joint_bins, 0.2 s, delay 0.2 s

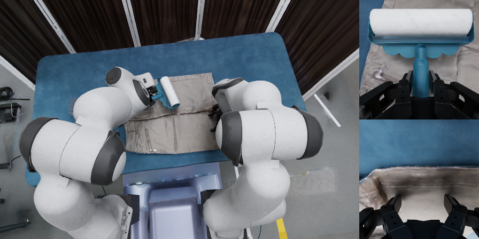R joints 8 16 -13 -148 61 143 -18, 390 -229 18, -1 48 -88, -100 -3 -1, 70. L joints -37 17 16 -136 -54 158 53, 505 61 78, 14 -31 -94, -94 -34 -2, 27. Camera 39 -47 1116, 32 -2 -95, -5 -100 1

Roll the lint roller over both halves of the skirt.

128 128 128 128 128 128 128 211 115 120 120 114 137 135 119 0
